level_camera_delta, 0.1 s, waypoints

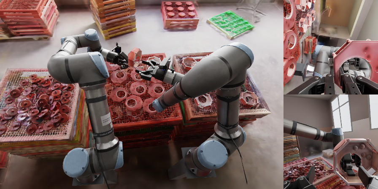R -14 673 619, -90 -1 43, 43 13 89, 87. L -57 732 682, 90 -1 -43, 5 -99 13, 14. Camera 954, 0 85 53, 100 0 0

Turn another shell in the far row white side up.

R470501513499499499459 L500500500501500500486
